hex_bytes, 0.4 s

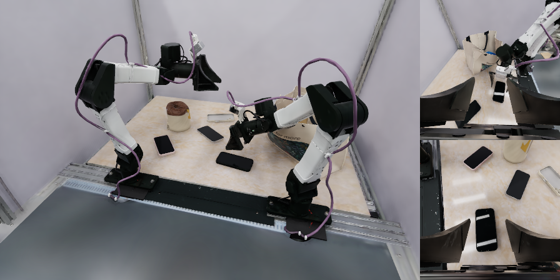R 91 564 799, -78 48 40, 46 1 89, 86. L 26 342 866, 99 2 -15, -15 -3 -99, 79. Camera 668, 0 57 82, 100 0 0

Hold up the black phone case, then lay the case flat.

6F47B283784D7D97E2000838A008137A08B67C615C
